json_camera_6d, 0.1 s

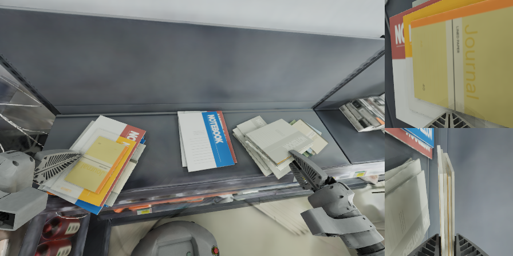R 325 91 492, -26 -71 65, 8 -69 -72, 13. L -333 77 429, 14 -18 97, -35 91 22, 0. Base. Camera 531, 13 -53 -84
{"right": {"position": [0.325, 0.091, 0.492], "rotation": [-0.962, 0.138, -0.234, 0.076, -0.690, -0.720], "gripper": 0.013}, "left": {"position": [-0.333, 0.077, 0.429], "rotation": [0.925, 0.376, -0.064, -0.355, 0.910, 0.216], "gripper": 0.000}, "base": [0.000, 0.000, 0.000]}

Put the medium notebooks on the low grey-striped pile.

{"right": {"position": [0.331, 0.096, 0.507], "rotation": [-0.964, 0.134, -0.231, 0.071, -0.705, -0.705], "gripper": 0.000}, "left": {"position": [-0.333, 0.077, 0.430], "rotation": [0.925, 0.376, -0.063, -0.355, 0.909, 0.218], "gripper": 0.000}, "base": [0.000, 0.000, -0.001]}
